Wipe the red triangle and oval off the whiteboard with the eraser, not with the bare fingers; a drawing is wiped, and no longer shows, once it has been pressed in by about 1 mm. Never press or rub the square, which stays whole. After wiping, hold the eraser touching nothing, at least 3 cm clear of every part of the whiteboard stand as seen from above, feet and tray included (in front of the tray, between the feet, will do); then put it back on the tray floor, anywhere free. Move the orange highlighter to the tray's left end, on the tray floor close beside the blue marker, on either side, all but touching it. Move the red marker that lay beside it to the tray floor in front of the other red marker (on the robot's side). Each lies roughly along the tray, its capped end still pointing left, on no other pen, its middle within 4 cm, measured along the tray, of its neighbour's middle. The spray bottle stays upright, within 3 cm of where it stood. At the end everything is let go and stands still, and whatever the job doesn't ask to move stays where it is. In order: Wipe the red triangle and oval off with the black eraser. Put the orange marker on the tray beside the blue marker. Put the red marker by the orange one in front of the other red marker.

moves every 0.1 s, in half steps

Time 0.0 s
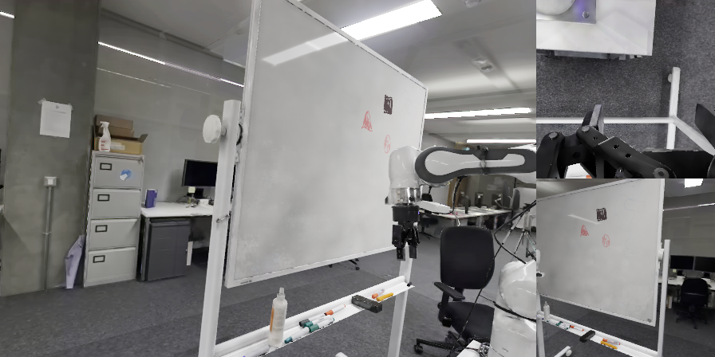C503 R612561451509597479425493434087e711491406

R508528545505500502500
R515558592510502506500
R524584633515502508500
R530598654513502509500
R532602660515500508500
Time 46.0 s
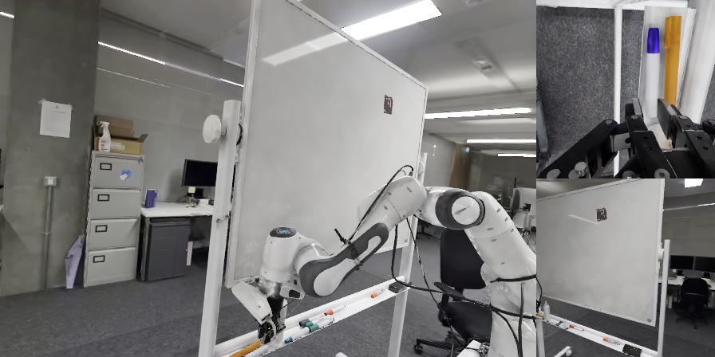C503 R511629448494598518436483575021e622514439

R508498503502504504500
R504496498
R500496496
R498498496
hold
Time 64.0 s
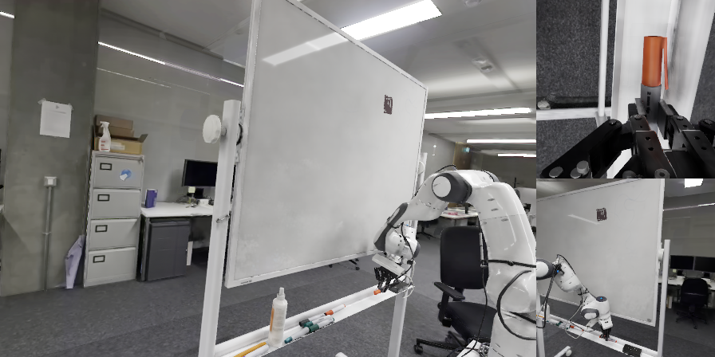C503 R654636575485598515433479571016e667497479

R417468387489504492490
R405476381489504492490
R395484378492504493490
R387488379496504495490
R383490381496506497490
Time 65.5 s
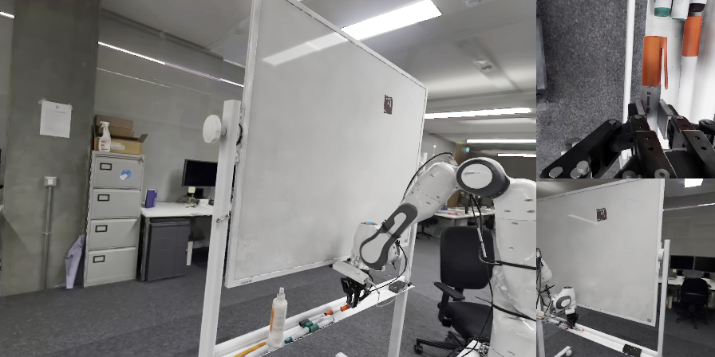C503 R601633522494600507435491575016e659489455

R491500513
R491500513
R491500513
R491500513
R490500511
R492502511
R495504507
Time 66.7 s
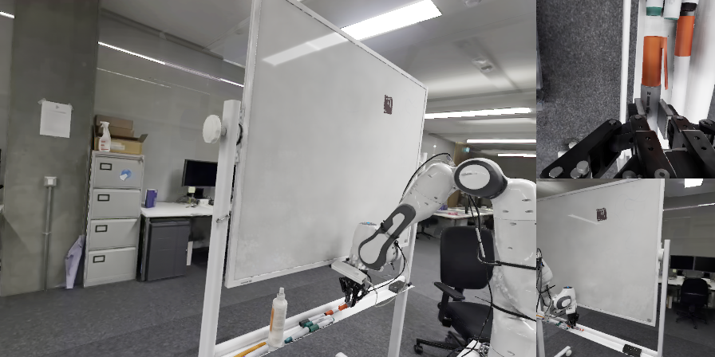C503 R599633524493599508435489575016e658490456

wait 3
R494512505
R486526513
R481536516
R478544519
R483544515
R487540511
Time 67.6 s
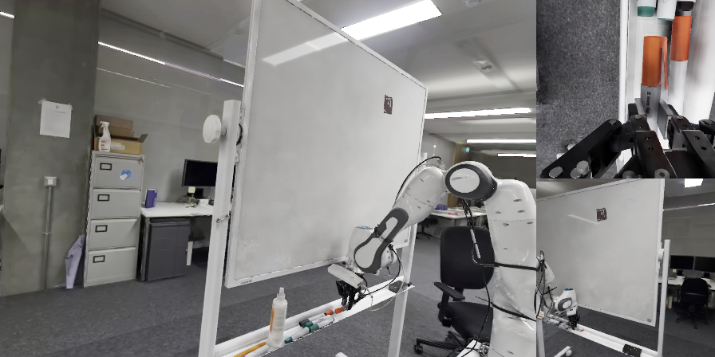C503 R597638526494599509436489576016e653492458

R493534508
R494530505
R495518504
R496510502
R496504502
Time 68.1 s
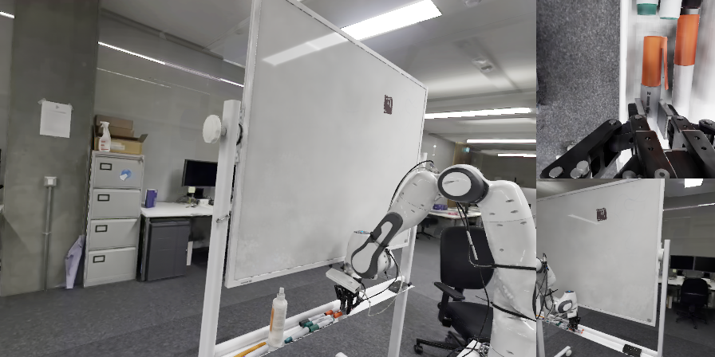C503 R596643527494599508436490576016e649495461

hold
hold
hold
R500500500499496503514
R500502500501498502506
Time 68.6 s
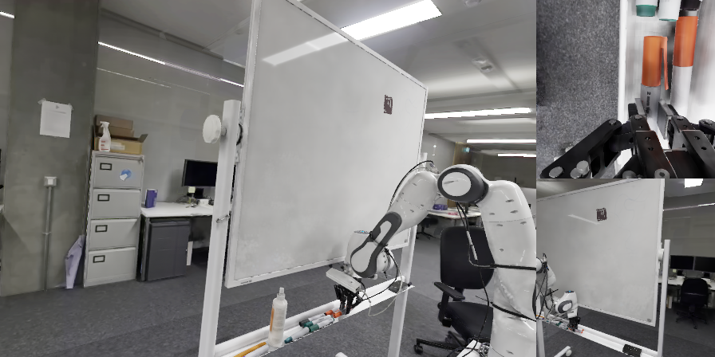C503 R596643527493599508435489575020e649495461

R500502500501500502506
hold
hold
hold
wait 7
R503480496
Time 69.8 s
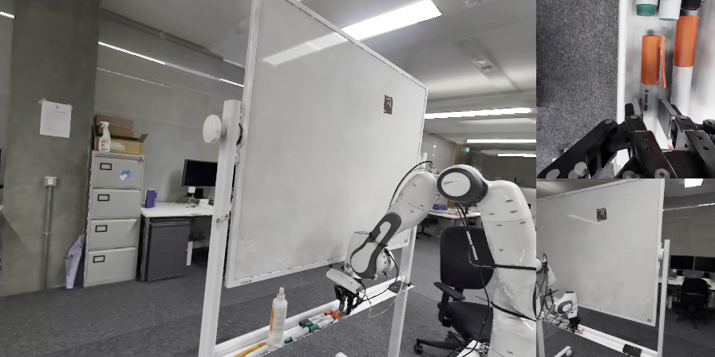C503 R596643527492599508435489575022e649495461

R504464494
R511444486
R520426477
R533416462499504498500
R539408452499506498500
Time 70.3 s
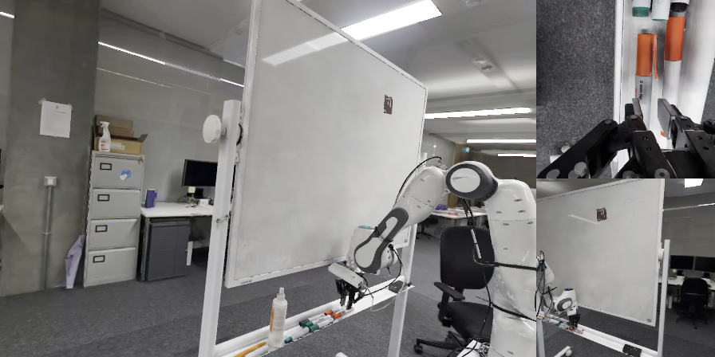C503 R597635526491599510435486575022e655491457

R546406443500508500500
R549404436500508500500
R541428447497506499500
R532452460497506499500
R521474474
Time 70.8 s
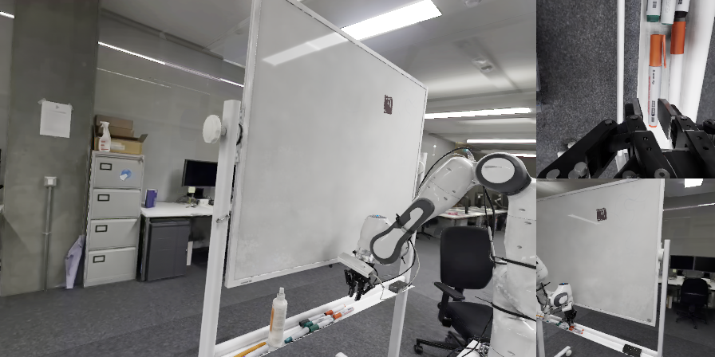C503 R601623520490599511437485576022e669485450

R515490484
R513496489497504495500
R510496493
R506494495
R504492498
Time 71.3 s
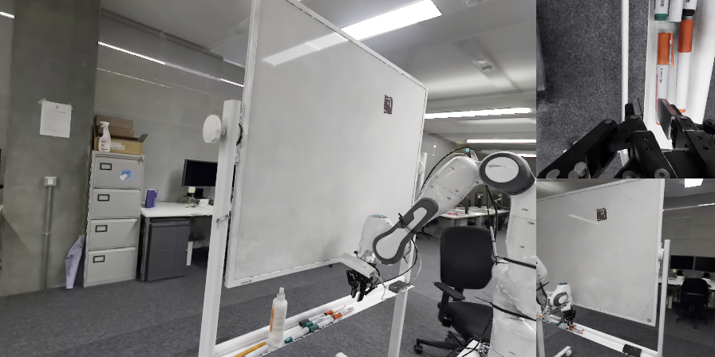C503 R603623518491599511438486577022e671484449

R502492499
R501494502
hold
hold
hold
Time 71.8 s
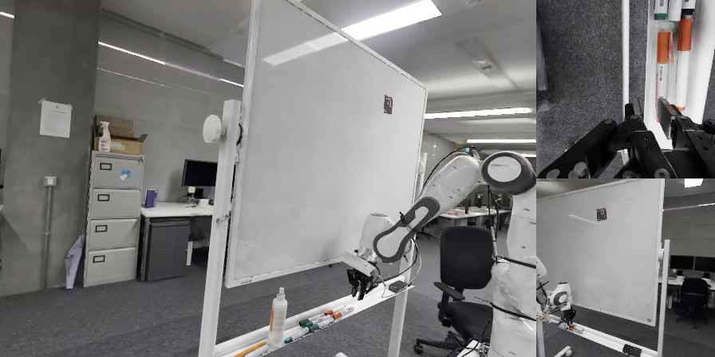C503 R603622518492599510438487577022e673484449

hold
hold
hold
hold
hold
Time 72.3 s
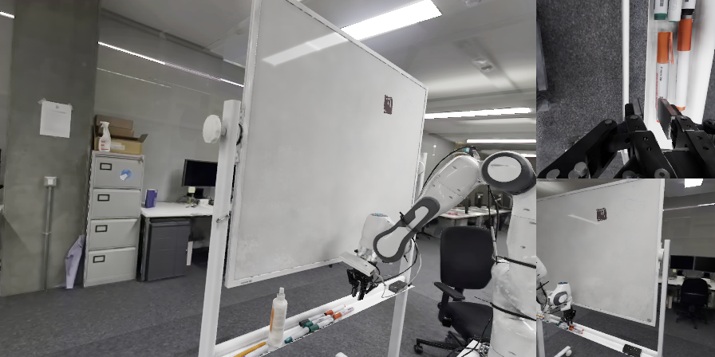C503 R603622518492599510438487577022e673484449

hold
hold
hold
hold
hold
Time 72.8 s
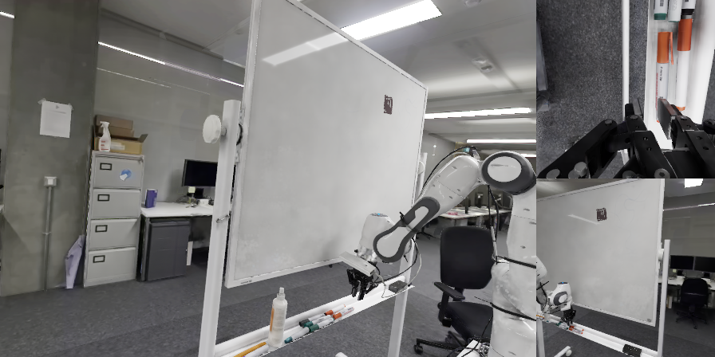C503 R603622518492599510438487577022e673484449

done
